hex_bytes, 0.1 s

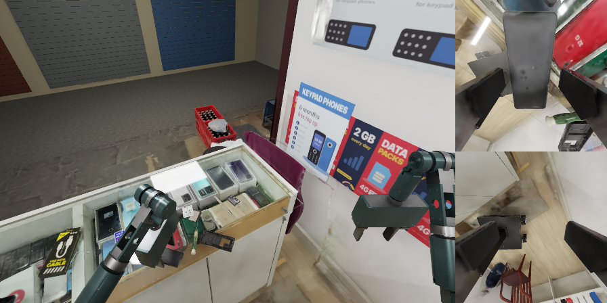R 429 592 364, 2 100 -2, 100 -2 -1, 80. L -199 673 353, -1 100 2, 26 -2 96, 64. Base. Camera 694, 0 60 80, 100 0 0

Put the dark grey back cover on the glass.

8008008008008008000007E07DE8348177EB80033F800800800
